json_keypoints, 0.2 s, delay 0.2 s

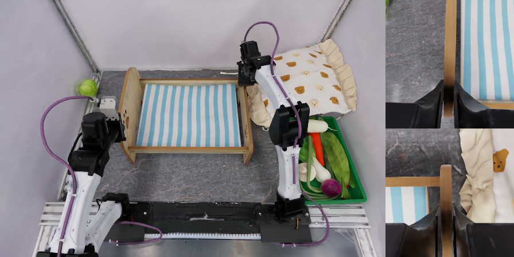R 538 -188 134, 57 -1 -82, -1 -100 0, 13. L 263 297 228, 87 -1 -49, -1 -100 0, 12. Camera -161 9 949, 50 3 -87, 1 -100 -3
{"right": {"points": [469.1, -187.2, 232.7, 537.9, -171.9, 134.2, 537.6, -204.5, 134.4]}, "left": {"points": [158.2, 297.8, 286.9, 262.6, 280.9, 228.0, 262.8, 313.1, 228.0]}}

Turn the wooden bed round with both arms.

{"right": {"points": [478.6, -187.0, 224.6, 553.5, -177.3, 130.8, 553.5, -197.3, 130.9]}, "left": {"points": [164.3, 297.7, 284.7, 271.8, 287.6, 231.5, 271.8, 307.6, 231.5]}}
